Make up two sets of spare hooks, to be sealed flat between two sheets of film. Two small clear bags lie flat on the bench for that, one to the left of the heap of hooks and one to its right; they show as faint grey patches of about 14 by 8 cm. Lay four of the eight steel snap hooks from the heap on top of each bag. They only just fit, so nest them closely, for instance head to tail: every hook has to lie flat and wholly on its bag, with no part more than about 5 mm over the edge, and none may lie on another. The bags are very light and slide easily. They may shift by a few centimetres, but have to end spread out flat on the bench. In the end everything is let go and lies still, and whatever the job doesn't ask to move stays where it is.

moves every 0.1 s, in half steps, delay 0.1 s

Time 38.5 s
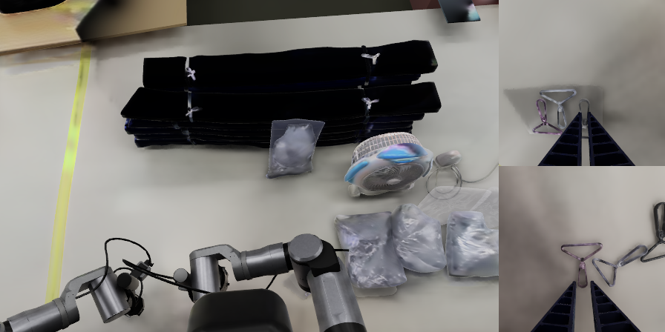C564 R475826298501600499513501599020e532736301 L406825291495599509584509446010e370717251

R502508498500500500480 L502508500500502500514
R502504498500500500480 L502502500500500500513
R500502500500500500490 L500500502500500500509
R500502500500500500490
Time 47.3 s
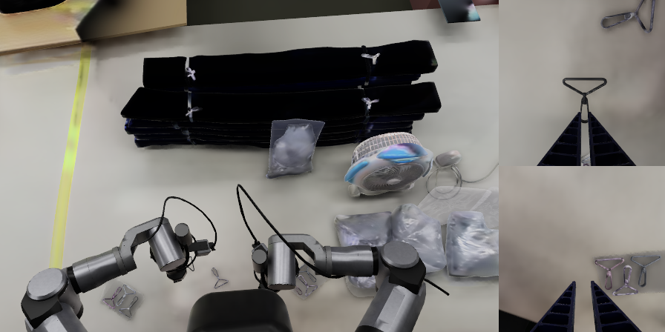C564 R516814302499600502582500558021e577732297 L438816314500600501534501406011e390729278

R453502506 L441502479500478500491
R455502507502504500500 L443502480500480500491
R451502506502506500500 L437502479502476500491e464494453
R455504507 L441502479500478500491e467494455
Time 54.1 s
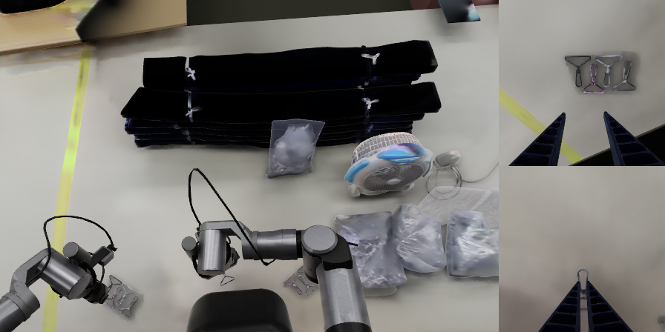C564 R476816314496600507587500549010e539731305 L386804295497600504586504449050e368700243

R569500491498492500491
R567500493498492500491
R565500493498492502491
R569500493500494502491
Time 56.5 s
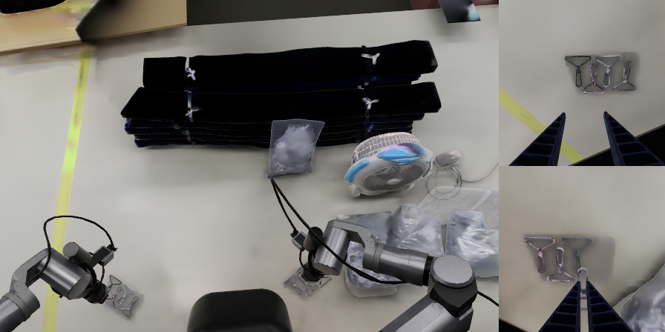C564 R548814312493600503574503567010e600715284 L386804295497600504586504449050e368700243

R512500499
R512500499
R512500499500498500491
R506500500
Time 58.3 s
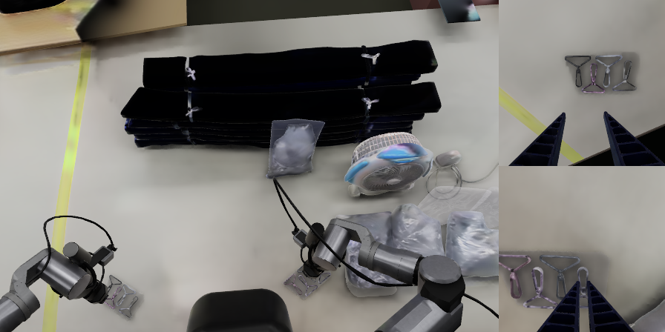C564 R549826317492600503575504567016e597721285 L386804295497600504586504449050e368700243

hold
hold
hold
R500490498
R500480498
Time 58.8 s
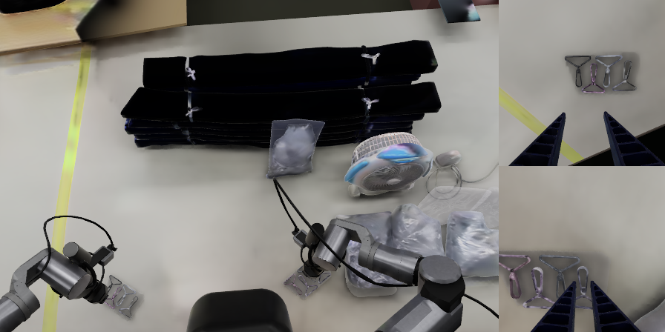C564 R549826317492600503575504566020e597721285 L386804295497600504586504449050e368700243

R500466500
R498456498
R499430492500498500530
R499410486500498500530
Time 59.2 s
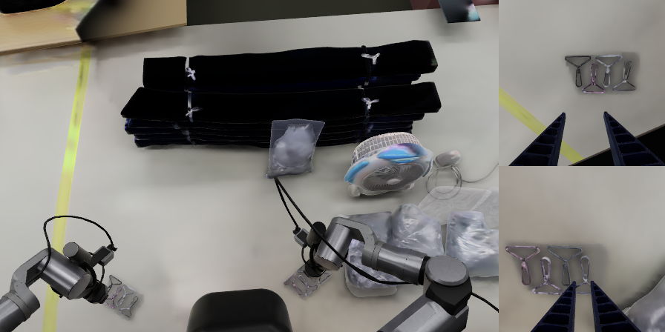C564 R549818315493600502575504566026e599717284 L386804295497600504586504449050e368700243

R497420492502500500517
R497440492e513476487
R498468496e507492492
R500490500
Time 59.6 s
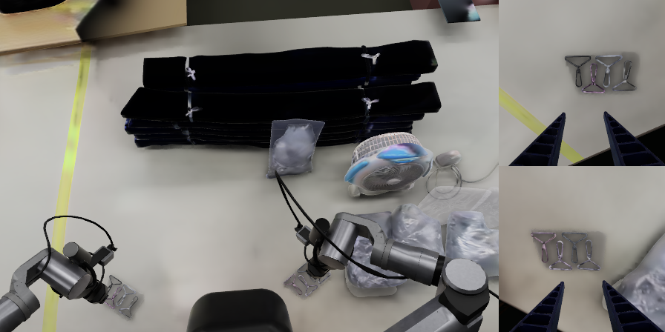C564 R549804313493600502575504566049e602710282 L386804295497600504586504449050e368700243

hold
hold
hold
hold
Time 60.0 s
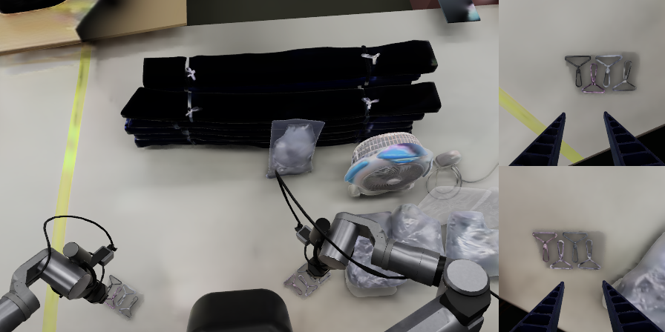C564 R549804313493600502575504566049e602709282 L386804295497600504586504449050e368700243

hold
hold
hold
hold
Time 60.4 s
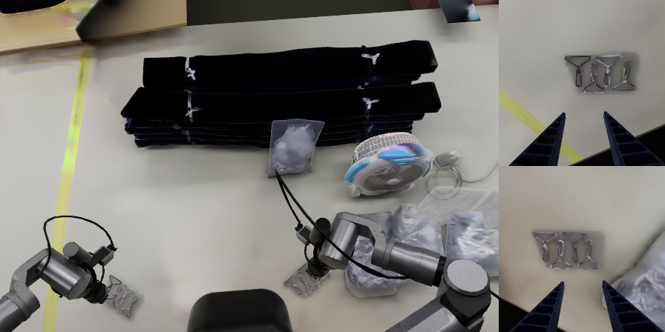C564 R549804313493600502575504566049e602709282 L386804295497600504586504449050e368700243

hold
hold
hold
hold
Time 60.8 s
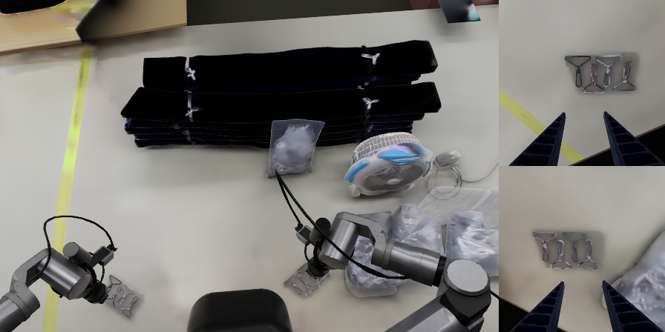C564 R549804313493600502575504566049e602709282 L386804295497600504586504449050e368700243

done
